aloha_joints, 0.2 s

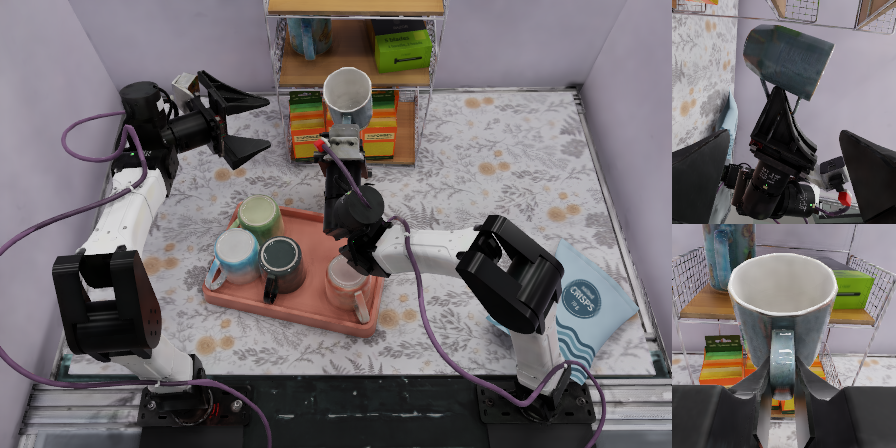R joints 55 114 70 72 56 -29, 406 20 286, 96 -5 27, -8 -99 8, 13. L joints 4 91 71 1 60 -77, 406 169 306, 54 -82 -17, 14 -11 98, 90. Camera -185 26 975, 50 2 -86, 0 -100 -3
[0.068, 1.587, 1.237, 0.017, 1.047, -1.336, 1.00, 0.963, 1.984, 1.230, 1.251, 0.972, -0.503, 0.14]

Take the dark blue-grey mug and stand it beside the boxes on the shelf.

[0.068, 1.587, 1.237, 0.017, 1.049, -1.338, 1.00, 0.964, 1.983, 1.269, 1.339, 0.904, -0.531, 0.00]
